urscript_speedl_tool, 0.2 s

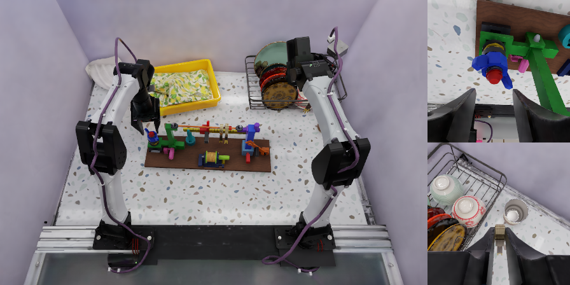R 368 680 613, 78 42 46, 53 -6 -85, 12. L -228 825 512, 1 100 -2, 99 -1 13, 47. Camera 966, 0 87 49, 100 -1 0

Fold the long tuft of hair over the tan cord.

speedl(in_tool([-0.027, -0.063, -0.087, 0.24, 0.02, -0.13]), a=5) # right
rq_move(255) # right
speedl(in_tool([0.000, 0.000, 0.000, 0.00, 0.00, 0.00]), a=5) # left
rq_move(116) # left
